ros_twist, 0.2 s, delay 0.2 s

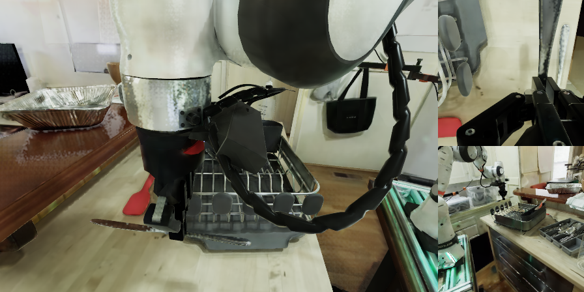R 525 432 152, 0 -1 -100, -28 96 -1, 11. Camera 387 614 397, 36 -82 -44, -91 -41 3

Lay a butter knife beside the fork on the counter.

twist: {linear: {x: -0.001, y: 0.010, z: -0.130}, angular: {x: 0.00, y: 0.00, z: 0.00}}
gripper: {position: 0.000}
